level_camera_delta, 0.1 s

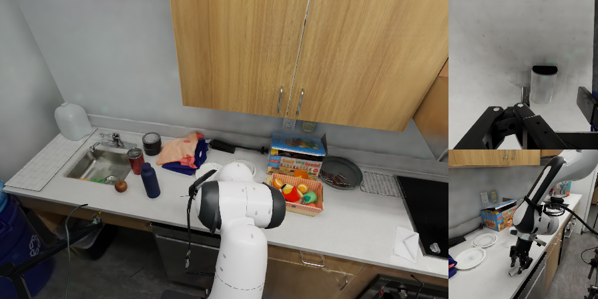R -79 1091 715, -38 91 19, -48 -1 -88, 55. Camera 1122, 0 67 74, 100 0 0

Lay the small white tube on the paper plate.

R497514512501499499500
